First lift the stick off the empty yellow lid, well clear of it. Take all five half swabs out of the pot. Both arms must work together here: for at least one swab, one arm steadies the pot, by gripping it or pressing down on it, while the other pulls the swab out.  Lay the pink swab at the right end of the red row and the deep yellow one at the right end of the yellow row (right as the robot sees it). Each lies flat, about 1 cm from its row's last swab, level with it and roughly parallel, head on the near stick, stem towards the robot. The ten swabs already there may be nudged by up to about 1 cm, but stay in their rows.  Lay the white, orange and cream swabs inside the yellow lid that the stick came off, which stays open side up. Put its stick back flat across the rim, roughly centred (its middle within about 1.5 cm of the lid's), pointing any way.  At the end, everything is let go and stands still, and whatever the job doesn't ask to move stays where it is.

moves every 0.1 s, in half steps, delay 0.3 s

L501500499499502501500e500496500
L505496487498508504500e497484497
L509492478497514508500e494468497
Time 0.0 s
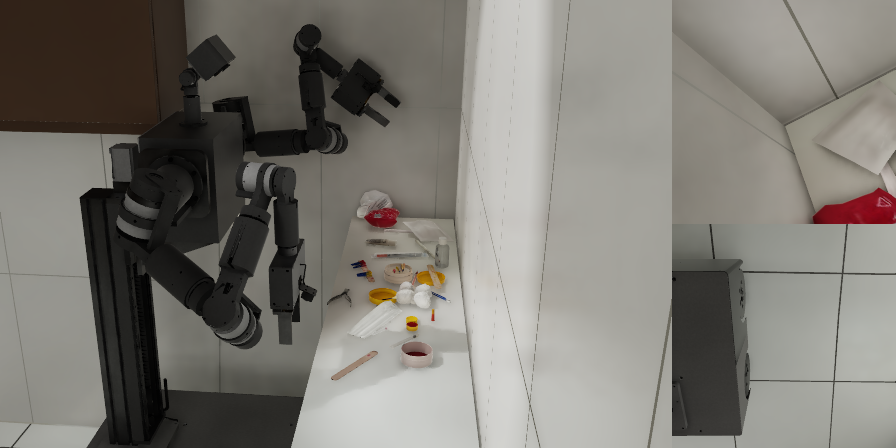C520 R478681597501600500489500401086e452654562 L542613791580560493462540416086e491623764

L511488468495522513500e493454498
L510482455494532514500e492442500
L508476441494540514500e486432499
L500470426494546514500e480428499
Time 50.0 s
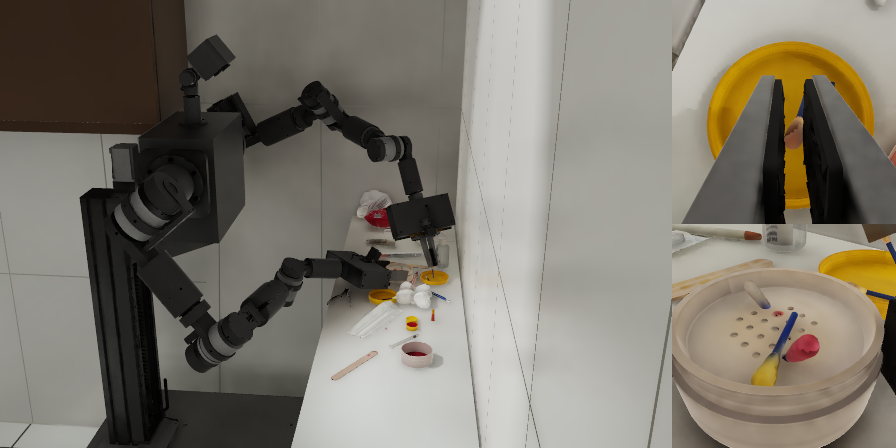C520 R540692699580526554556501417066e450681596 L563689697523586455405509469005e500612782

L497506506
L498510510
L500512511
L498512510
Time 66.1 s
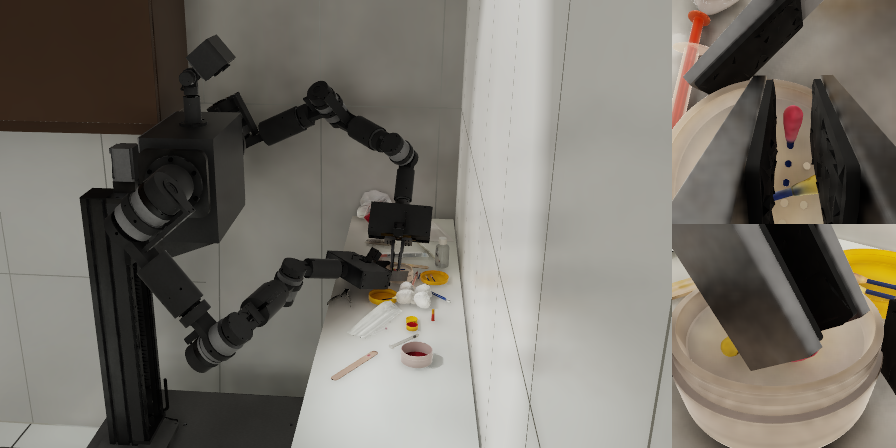C520 R540693699580526554556501417066e450681596 L539690695487574434401496515009e502612791

L499500496
L499500496
L499500496
L499500496
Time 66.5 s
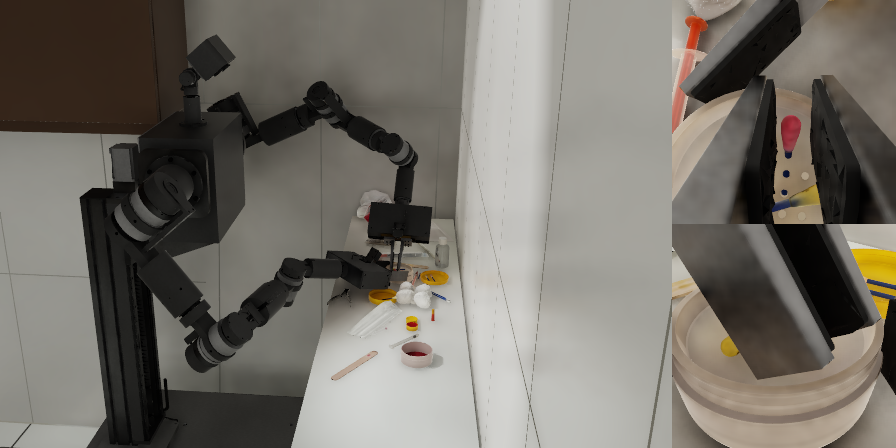C520 R540693699580526554556501417066e450681596 L538690695487574434401496515009e502612791

hold
hold
hold
hold
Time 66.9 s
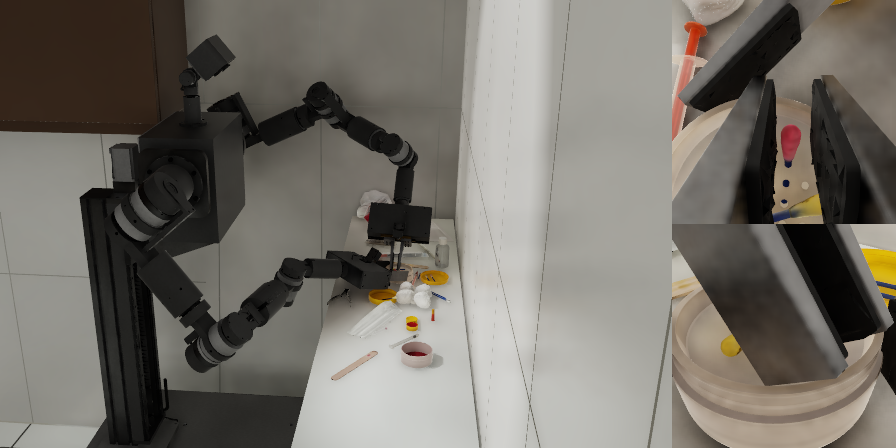C520 R540693699580526554556501417066e450681596 L538690694487574434401496515009e502612790

L501500499500500500495
L501500499500500500495
L500500500500500500496
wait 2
L501500499500500500505
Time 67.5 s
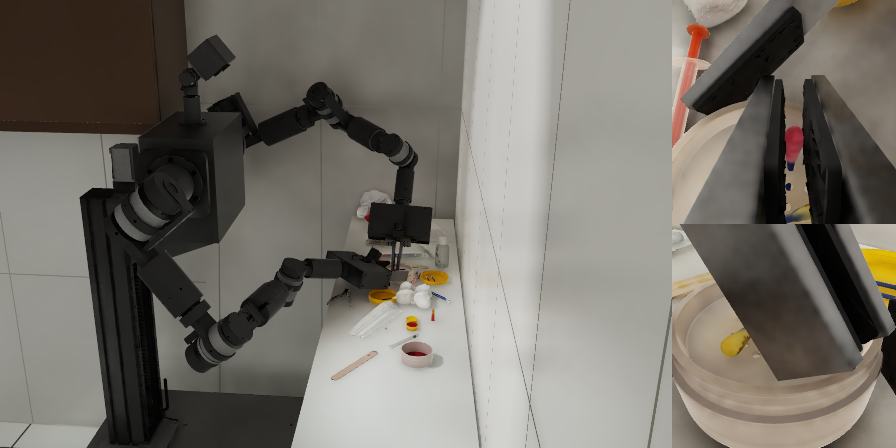C520 R540693699580526554556501417066e450681596 L538690694487574434401496515004e502613790

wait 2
L500496497
L500492494
L499488490
L499484487
L498480486
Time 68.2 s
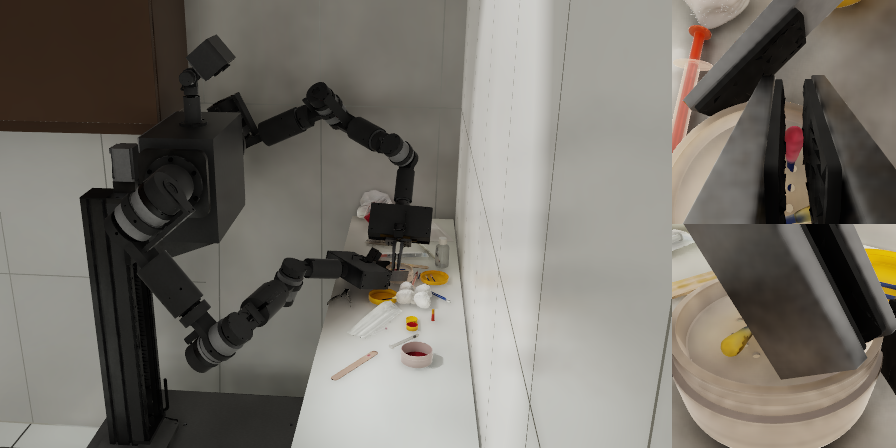C520 R540693699580526554556501417066e450681596 L539690693487574434401496515004e502612789

L496480484
L507466493
L515452505
L510470505
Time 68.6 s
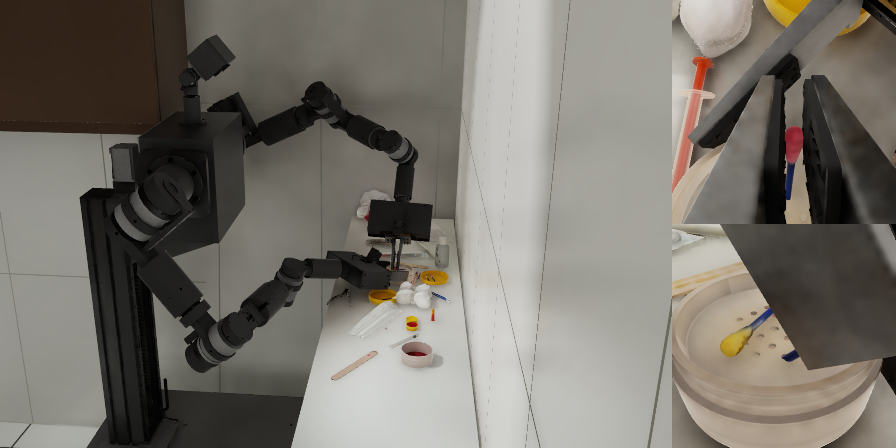C520 R540693699580526554556500417066e450681596 L538687691487574434401496515004e501611787

L503494500
hold
hold
hold
